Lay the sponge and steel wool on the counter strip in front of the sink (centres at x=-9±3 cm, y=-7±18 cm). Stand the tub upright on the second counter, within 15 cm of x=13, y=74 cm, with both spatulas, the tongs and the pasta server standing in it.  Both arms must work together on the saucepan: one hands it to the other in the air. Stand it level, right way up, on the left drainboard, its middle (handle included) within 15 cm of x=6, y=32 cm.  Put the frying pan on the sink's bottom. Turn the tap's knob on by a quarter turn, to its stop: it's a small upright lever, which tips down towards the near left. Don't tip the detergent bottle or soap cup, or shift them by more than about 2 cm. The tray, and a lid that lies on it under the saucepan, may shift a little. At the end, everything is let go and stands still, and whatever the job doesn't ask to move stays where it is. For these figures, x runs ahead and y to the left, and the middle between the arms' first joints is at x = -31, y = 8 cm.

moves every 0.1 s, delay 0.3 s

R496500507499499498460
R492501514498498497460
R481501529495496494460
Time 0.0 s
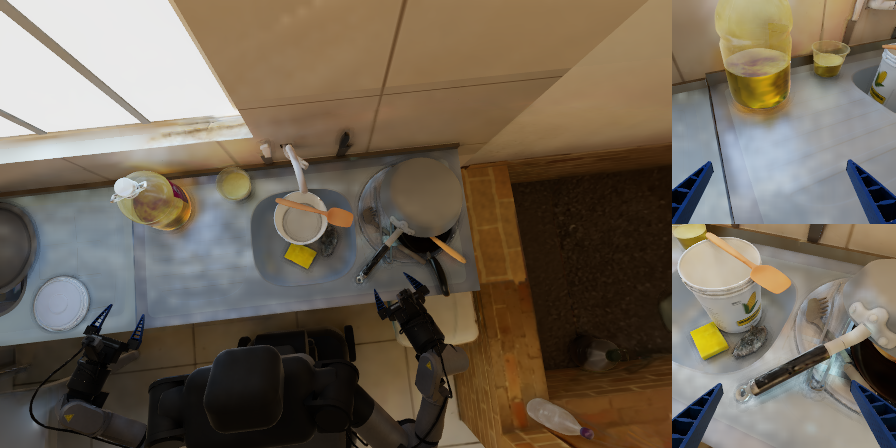C582 R545792249462558572587498548101e556769140 L344792228528528592596500471101e370801131

R475502541493494491466
R468502548493491488478
R467502551492492488492
R467502552492492488500
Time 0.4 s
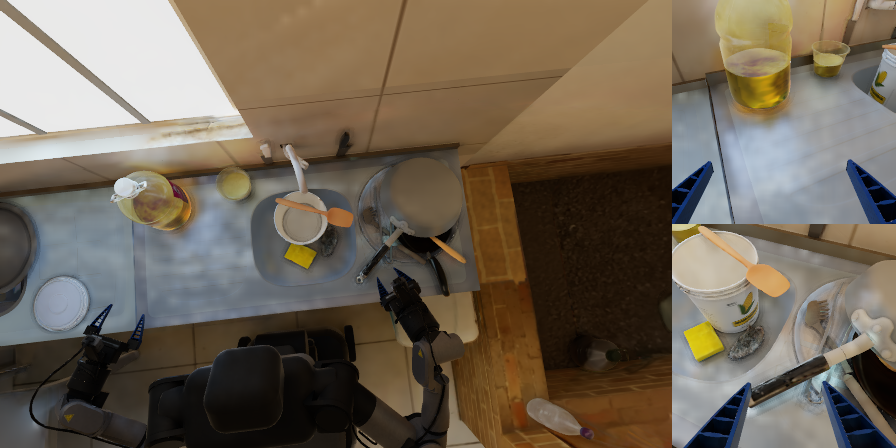C582 R541793258464564568586496550049e563763148 L344792228528528592596500471101e370801131

R468502552492491488500
R468502552492492488500
R469502553492493488500
R468504548493490491500
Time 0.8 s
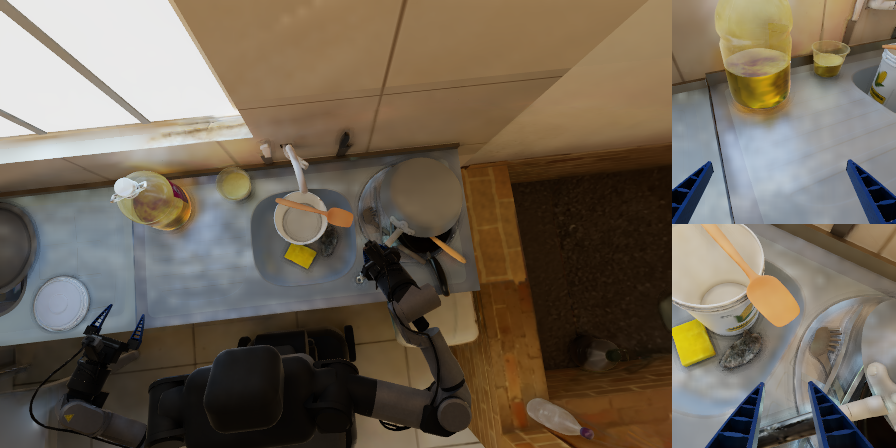C582 R528793279469576556579489560034e573743179 L344792228528528592596500471101e370801131

R468505544495487495500
R468509531498483505500
R479507515500488507500
R483509510499488510500
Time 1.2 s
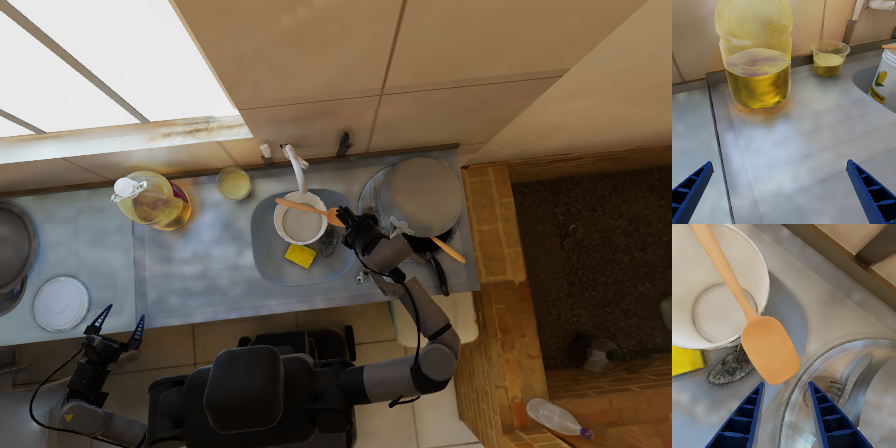C582 R515794299472585544568485572034e563723209 L344792228528528592596500471101e370801131

R483505507500488508500
R482508507501487512500
R484506503501489510500
R481510505500486514500
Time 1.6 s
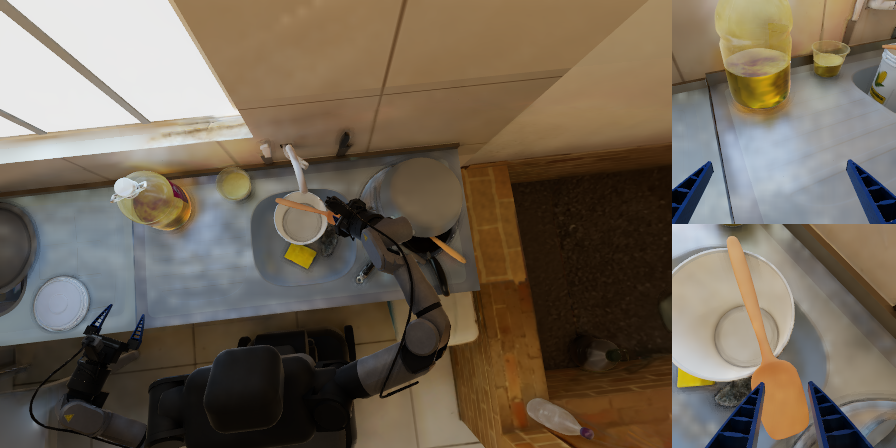C582 R504796306454581536552492585034e557723220 L344792228528528592596500471101e370801131

R478507504501483514500
R485509505500489511500
R493505503500495505500
R498503502
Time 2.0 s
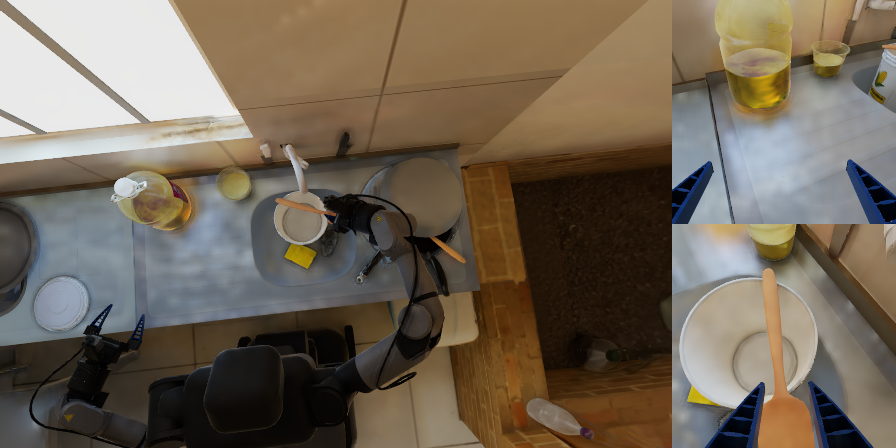C582 R496797307434571525533497594034e554730226 L344792228528528592596500471101e370801131

hold
hold
hold
hold
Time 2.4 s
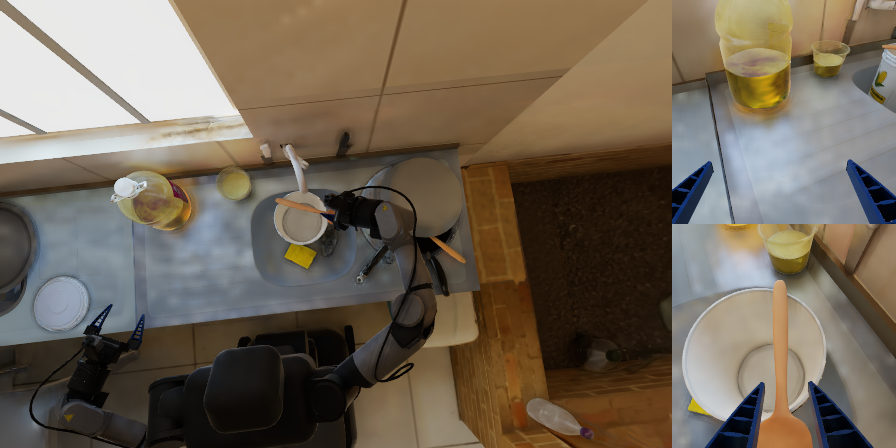C582 R493799308428566521526499596034e552735231 L344792228528528592596500471101e370801131

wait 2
R500503498500500501500
R501507497
R499515497499500501500
R496519498499500502500
R490523500
R487524503
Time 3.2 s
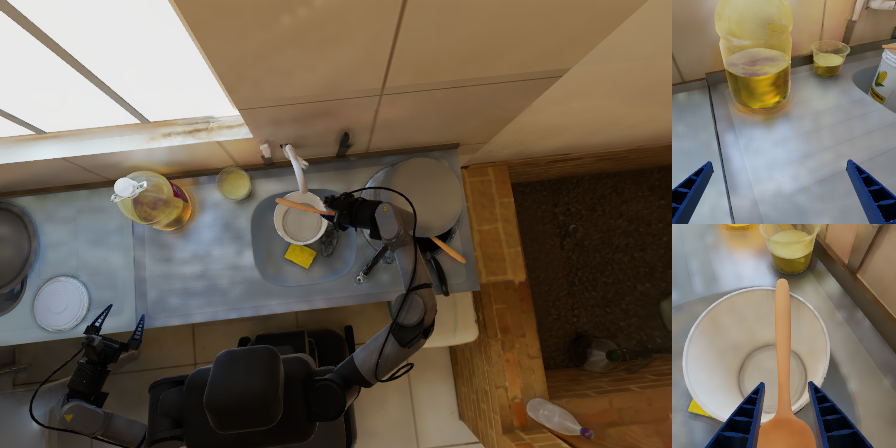C582 R493801308427565520526499597034e552736231 L344792228528528592596500471101e370801131

R486521503
R487519503
R490514503500500500465
R493510502500500500465
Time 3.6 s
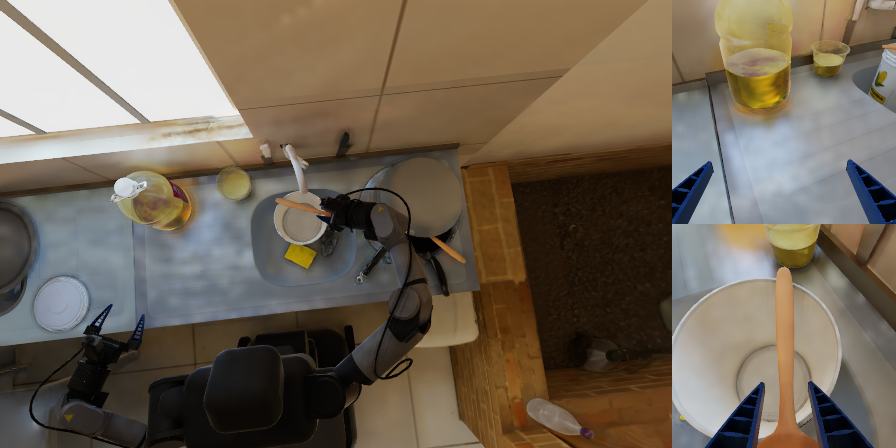C582 R489810308426564520526500597034e550740233 L344792228528528592596500471101e370801131

R498504501500501500480
R500503499500500500482
R500502498499500500482
R501503498499500499482
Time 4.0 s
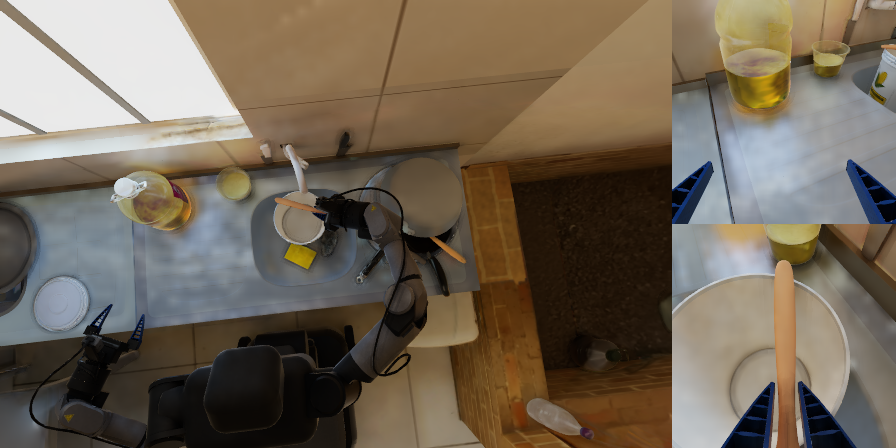C582 R485814310426564520526500596018e548743236 L344792228528528592596500471101e370801131

R501503499
R501502499
R501502499
R501502499
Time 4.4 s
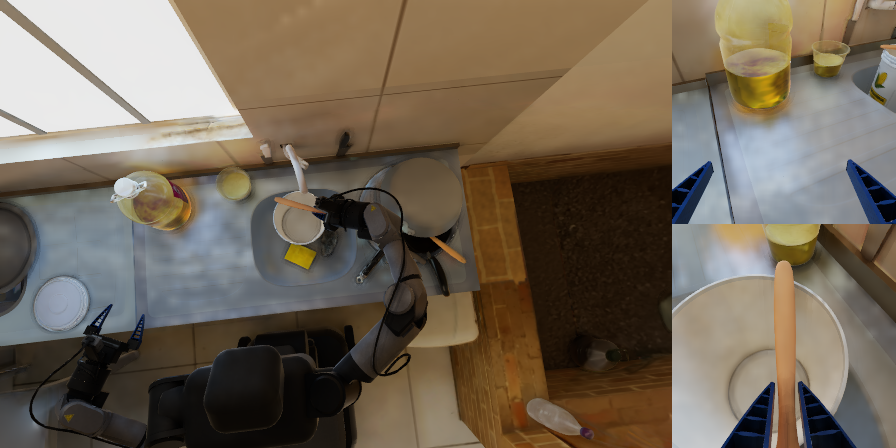C582 R485814310426564521527500596018e548743236 L344792228528528592596500471101e370801131

R500502499
hold
R500495499
R500489499
R500479499505497498490
R500470499509494495490
R499469497513489492490
R498471496516486490490
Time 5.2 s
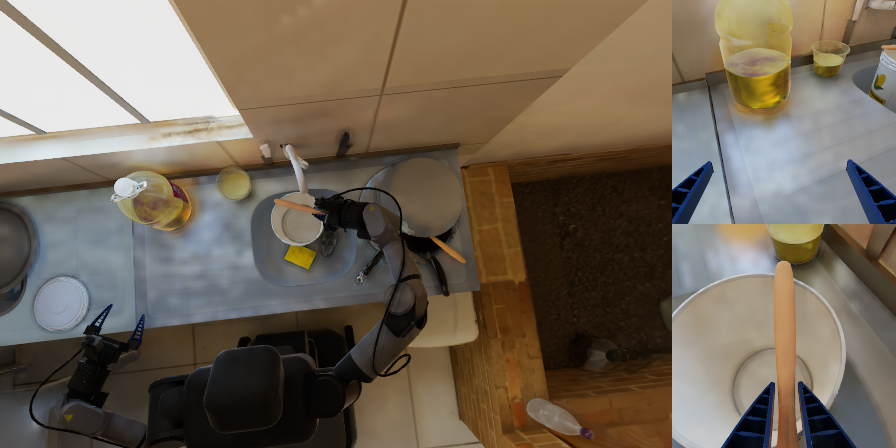C582 R485813308427565519525500597018e549741235 L344792228528528592596500471101e370801131

R498479496513489492490
R498484498510493495490
R499491500505497498490
R500494502
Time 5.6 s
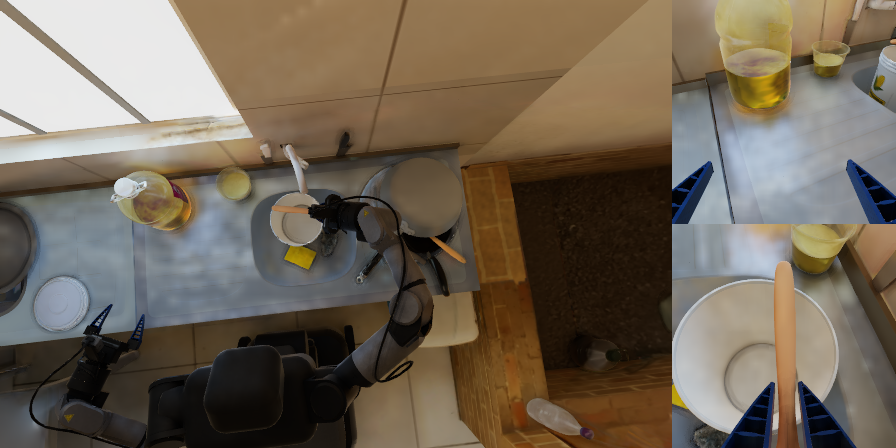C582 R485804306432571520508481598018e550734232 L344792228528528592596500471101e370801131

R500496502
R500496502
R500496502
R500496502
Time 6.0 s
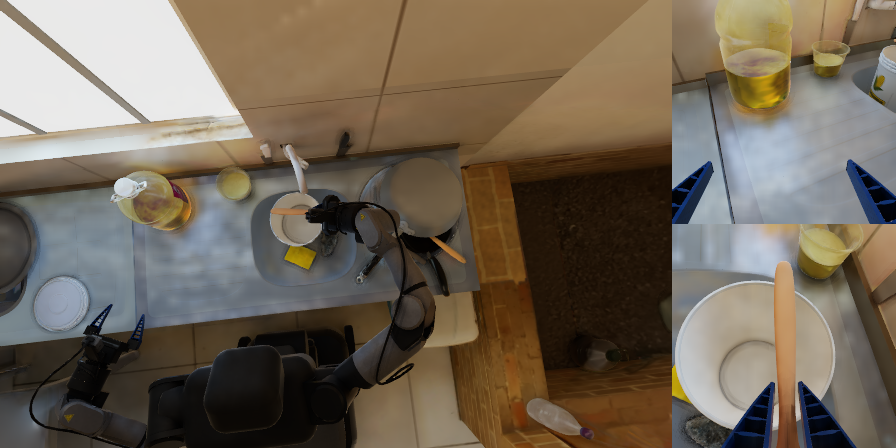C582 R485801306433572521503475597018e551732231 L344792228528528592596500471101e370801131

R500497502
R500498501
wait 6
R500498501504497497490
R500497502507493495490
R501494503513487490490
R502491504518482487490
R500488504520480486490
R501489505520480485490
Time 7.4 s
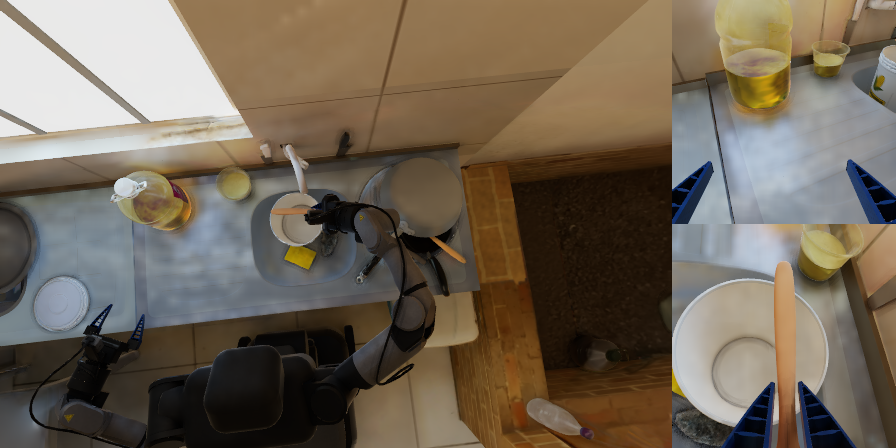C582 R485800306436573522495467594018e551731230 L344792228528528592596500471101e370801131

R500491505520480485490
R500493505520480485490
R497503503517484485490
R495511501514488486490
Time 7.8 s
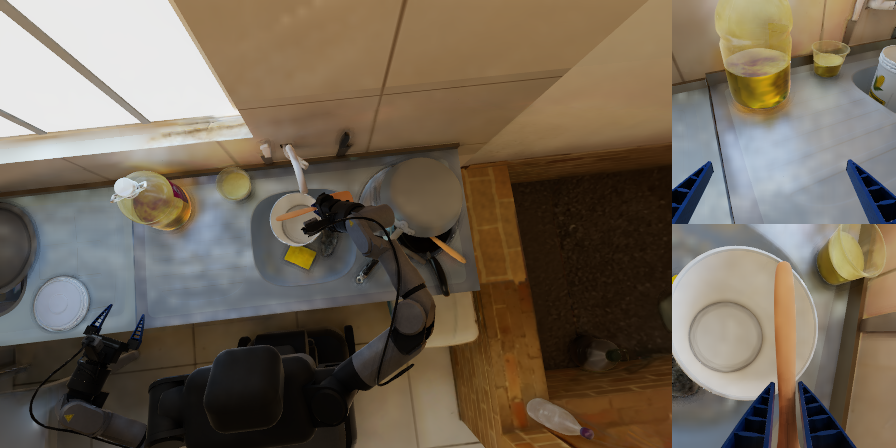C582 R486796308445579527460447575018e550728230 L344792228528528592596500471101e370801131

R492524496511491486490
R489531494509494487490
R487534492507495487490
R488534493507495486490
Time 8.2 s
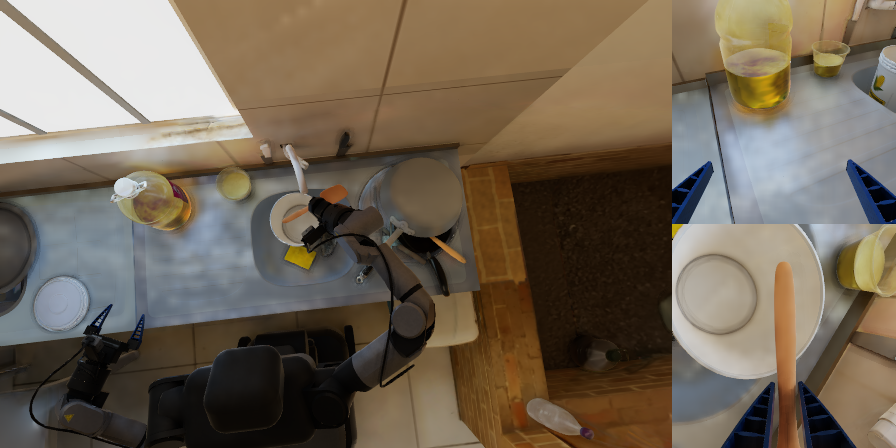C582 R485798310456582536435443550018e549725229 L344792228528528592596500471101e370801131

R488534493508494486490
R488534492508494486490
R488533492507495486490
R488532493507495487490
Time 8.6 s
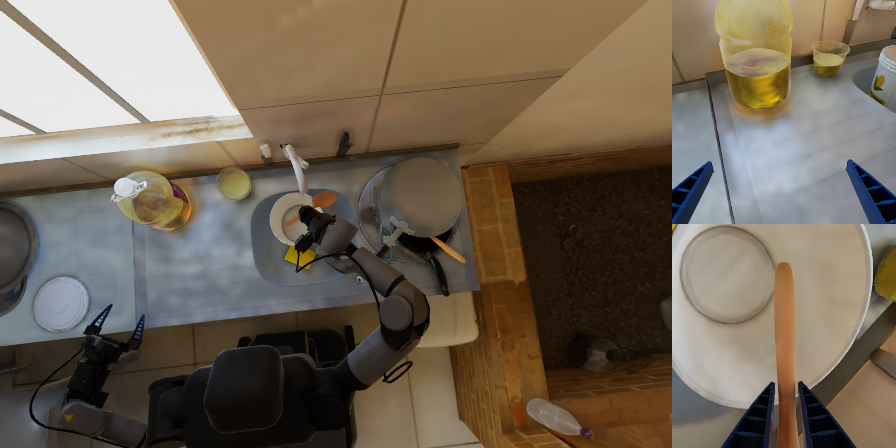C582 R480810309469584545423450540018e543723233 L344792228528528592596500471101e370801131

R492526494505496490520
R494520494503497493520
R496510497502498496516
R499505497
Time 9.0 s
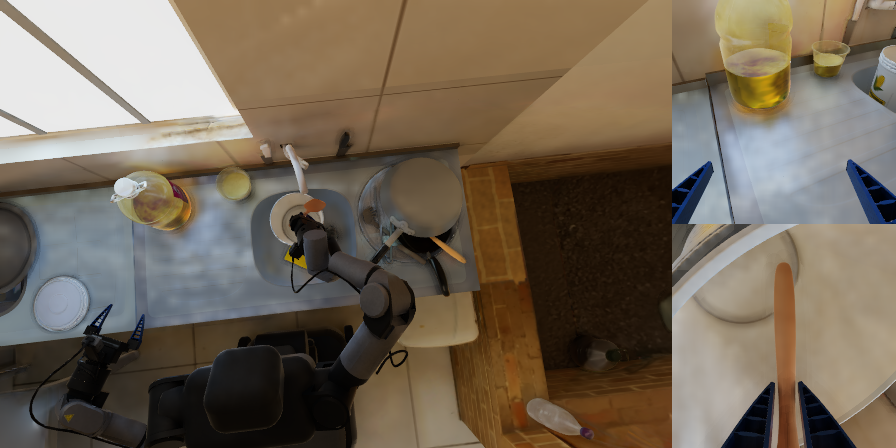C582 R476822307481583553413461530020e534724240 L344792228528528592596500471101e370801131

hold
hold
hold
R501495497
